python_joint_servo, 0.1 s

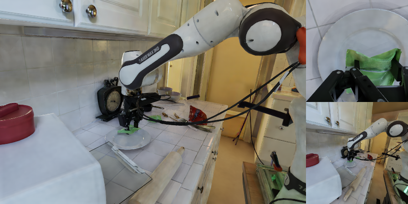R joints 20 32 -31 -100 20 125 2, 649 -76 66, -3 1 -100, 34 94 0, 52. Camera 325 624 455, 30 -90 -31, -94 -33 6
arm.servo_j([0.344, 0.552, -0.534, -1.745, 0.342, 2.184, 0.035])
arm.gripper.move(0.052)

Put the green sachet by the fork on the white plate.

arm.servo_j([0.348, 0.560, -0.537, -1.728, 0.341, 2.210, 0.059])
arm.gripper.move(0.035)
